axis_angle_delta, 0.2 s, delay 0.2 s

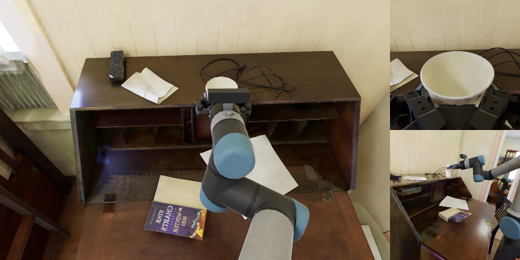R 644 -87 363, 93 -1 -38, -1 -100 0, 80. Camera 149 -4 877, 59 -1 -80, -2 -100 0

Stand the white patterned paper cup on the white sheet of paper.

position: 0.1 -9.6 -15.2; rotation: 0.00 -0.01 -1.00 6.0
